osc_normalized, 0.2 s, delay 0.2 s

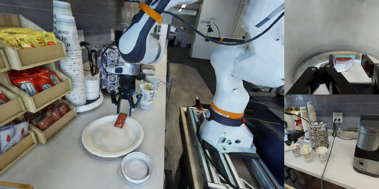R 408 28 36, 0 26 -97, -100 7 2, 53. Camera 282 516 393, 10 -88 -46, -98 -16 9

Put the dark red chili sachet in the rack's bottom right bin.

[0.000, 0.000, 0.000, 0.001, 0.001, 0.007, -0.10]
